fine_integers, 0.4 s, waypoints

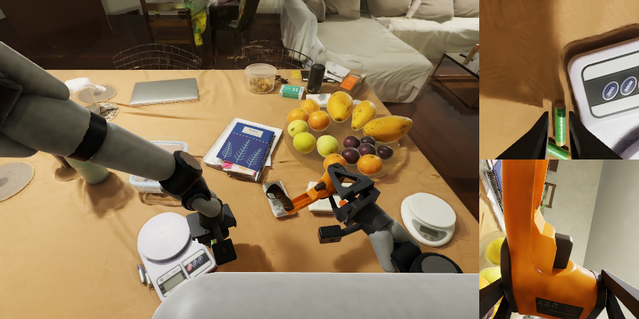R 408 -148 170, 87 49 2, -14 20 97, 72. L 329 127 25, -14 1 -99, -38 92 7, 18. Base. Camera 63 59 591, 70 1 -71, 1 -100 0
40774,-14831,17025,6874,16061,14138,7227,32853,12720,2505,5849,-29506,-625,1757,0,0,0

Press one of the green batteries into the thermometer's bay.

40765,-14826,17045,6883,16047,14149,3174,32795,12835,1588,5826,-29483,-612,1744,0,0,0
